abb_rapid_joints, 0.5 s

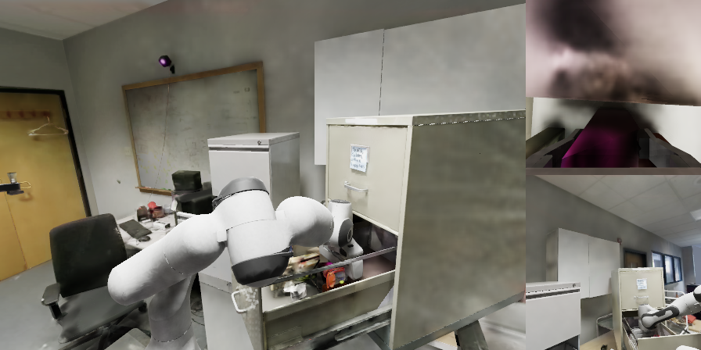R joints 81 -55 -109 -115 -62 119 81, 480 -340 204, 0 0 -100, -56 -83 0, 47. Camera -338 -563 783, 81 54 -23, 54 -84 -5
MoveAbsJ [80.9,-55.3,-109.0,-114.6,-62.4,118.6,81.4], vmax, fine, tool0;
g_MoveTo 46.9;

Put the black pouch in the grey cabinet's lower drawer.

MoveAbsJ [79.6,-54.5,-107.4,-115.2,-62.8,119.7,81.8], vmax, fine, tool0;
g_MoveTo 39.4;
